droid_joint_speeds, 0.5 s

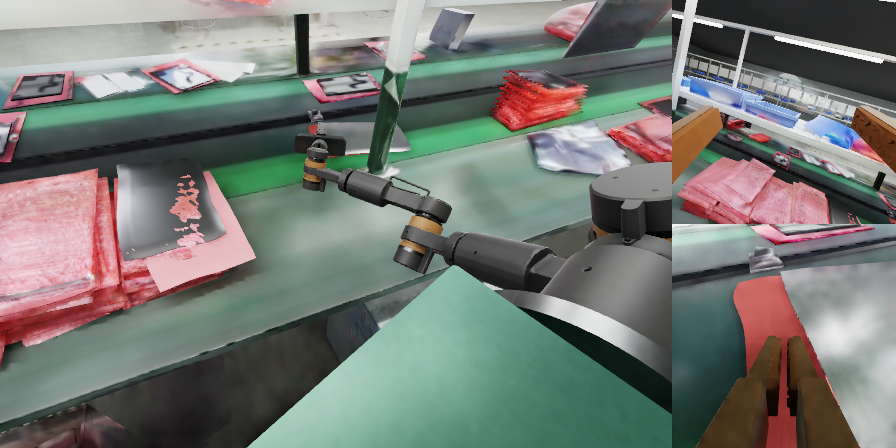R joints 149 -81 50 34 -27 -55 -96, 761 -616 19, 65 -60 -46, -68 -73 0, 3. L joints -157 -6 44 -143 91 -93 113, 226 493 651, 96 -2 28, -11 -95 30, 72. Base. Head -41 50. Camera 89 -41 613, 47 -47 -75, -65 -75 6

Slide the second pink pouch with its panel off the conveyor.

[-0.02, -0.01, -0.02, 0.07, 0.04, 0.08, -0.11, 0.97, 0.00, 0.00, 0.00, 0.00, 0.00, 0.00, 0.00, 0.00, 0.000, 0.000, 0.000, 0.00, 0.00]
